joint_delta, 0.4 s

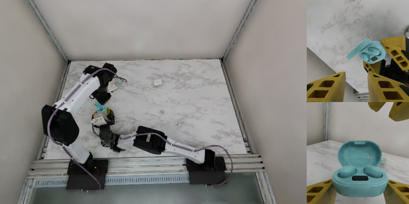R joints 77 161 108 64 63 -22, 296 253 76, 97 21 9, 19 -96 20, 58. L joints -20 100 90 -80 -20 20, 314 248 164, 11 31 -94, -64 -70 -31, 26. Camera -147 -17 938, 50 -2 -87, -3 -100 1

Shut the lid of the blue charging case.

R500500501500500500459 L582511654437635580499
